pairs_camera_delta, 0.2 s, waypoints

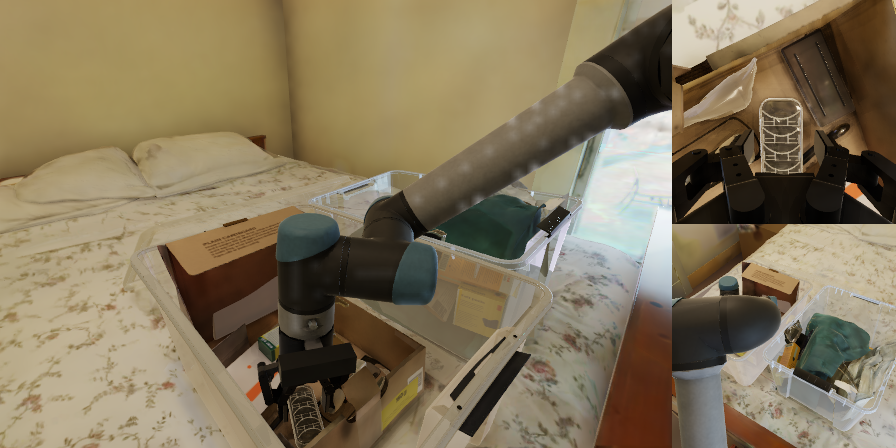R -47 279 500, -4 93 36, -96 7 -28, 55. Camera 453, -2 -91 -41

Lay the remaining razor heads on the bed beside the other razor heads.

position x=+0 y=+19 z=+7 rotation rx=-0.2 ry=+0.2 rz=-0.1 grip=+1
